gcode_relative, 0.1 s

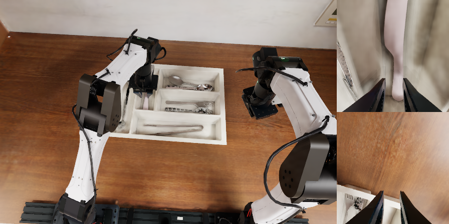R 335 -264 139, 3 -13 -99, -95 -32 1, 21. L 440 114 33, -10 3 -99, 0 -100 -3, 24. Camera -6 7 794, 45 1 -90, 6 -100 2

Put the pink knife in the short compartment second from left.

T1 G91 G1 X0.0 Y0.0 Z0.0 A0.0 B0.0 C0.0 S22.3
T2 G91 G1 X-4.5 Y8.7 Z9.6 A-0.2 B-0.7 C0.0 S22.9
